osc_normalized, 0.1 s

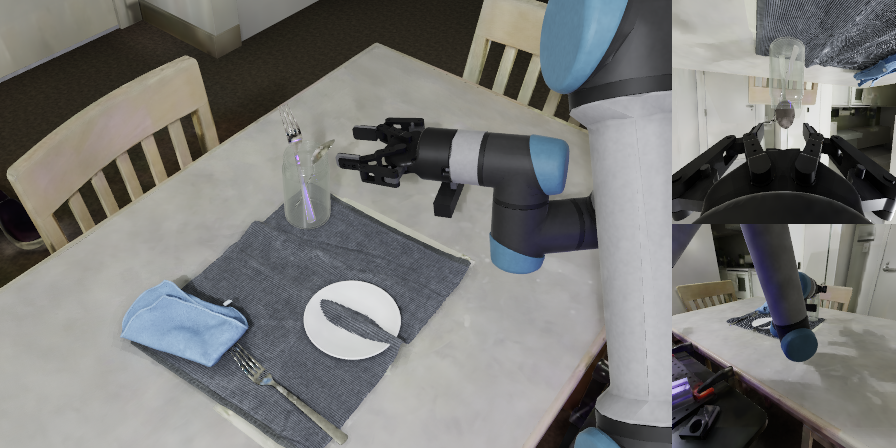R 645 -134 169, 94 30 -18, -31 95 -1, 61. Camera 161 497 803, 45 -54 -71, -77 -63 0

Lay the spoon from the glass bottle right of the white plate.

[0.000, 0.000, 0.000, 0.000, 0.000, 0.000, -0.44]
